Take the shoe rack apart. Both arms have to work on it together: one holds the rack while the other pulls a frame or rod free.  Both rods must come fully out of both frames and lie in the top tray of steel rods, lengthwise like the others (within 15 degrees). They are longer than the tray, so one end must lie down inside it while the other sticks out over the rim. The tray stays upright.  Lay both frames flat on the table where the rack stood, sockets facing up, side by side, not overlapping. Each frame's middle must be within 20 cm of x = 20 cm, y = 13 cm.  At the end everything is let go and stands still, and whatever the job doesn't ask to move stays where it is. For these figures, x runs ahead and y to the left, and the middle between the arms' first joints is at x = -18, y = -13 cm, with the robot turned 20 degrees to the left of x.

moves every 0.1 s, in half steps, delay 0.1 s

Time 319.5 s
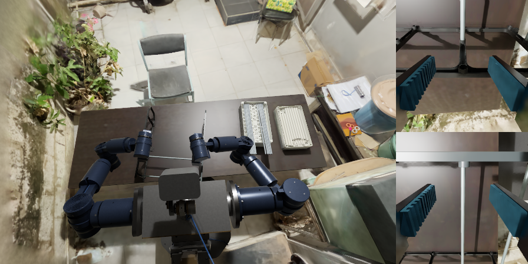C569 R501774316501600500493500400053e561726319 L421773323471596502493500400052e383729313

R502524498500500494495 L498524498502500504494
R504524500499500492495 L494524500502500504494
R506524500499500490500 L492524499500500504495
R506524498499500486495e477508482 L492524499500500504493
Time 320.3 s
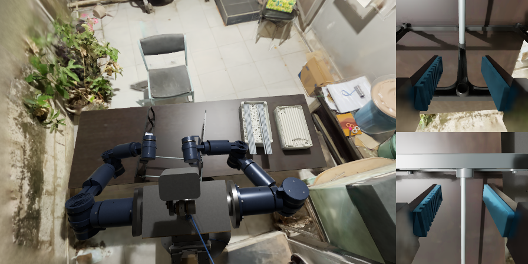C569 R503783316515599499492500400042e555729314 L419782323466594502492499400037e386740307

R504514498499500492500 L494514498
R504512500498500494492 L494512498502500504495
R506514500501500492492 L494514500502502506495
R506514498501500490500 L496514500502502506500
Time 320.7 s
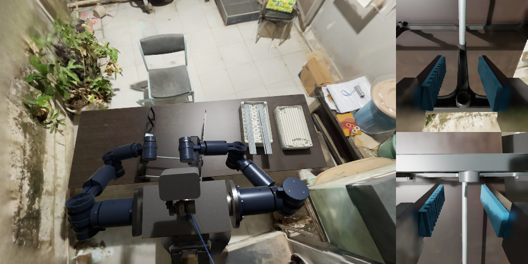C569 R504786317521598499492500400036e553729313 L417785323464593502493499400032e386743306

R504508498498500494500 L498510498
R504508498498500496494 L496508498504500504495
R504510500500500494494 L496508498504500504495
R504510498500500494500 L496510498
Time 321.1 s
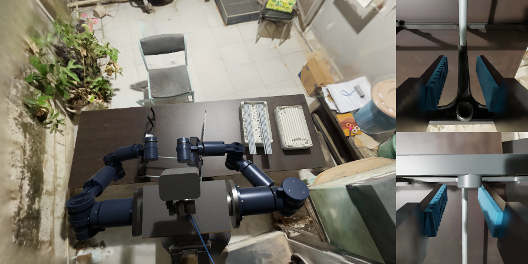C569 R505788317527596498492501400030e550728311 L416788323463593502493499400027e386745304

R504508498498500494500 L496510498
R504508500 L496508498502500504500
R504506500500500496494 L498506498502500506495
R504506500500500496494 L498506498502502504495
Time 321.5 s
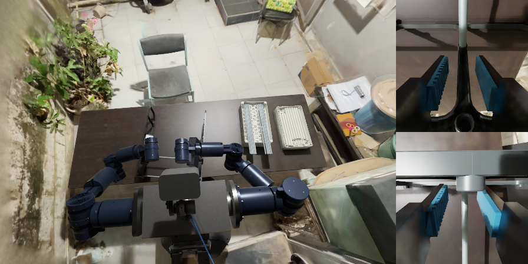C569 R506790317530595498492500400028e549728311 L416790323462592502493499400026e386747303

R502506498 L498504498
R504504498500500496500 L498504498
R504504498 L498506500
R502504500498500498500 L498504500502500504500
